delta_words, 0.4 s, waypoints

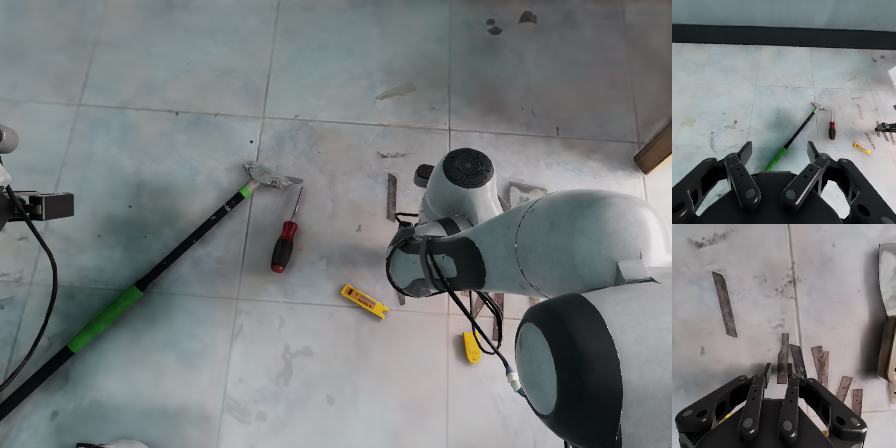R 177 1070 361, 0 100 0, 97 0 -23, 31. L -386 699 305, 5 88 47, 100 -3 -5, 89. Camera 1090, 0 93 36, 100 0 0

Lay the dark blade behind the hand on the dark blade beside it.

R right 2 down 11 tipaway 0 open 1
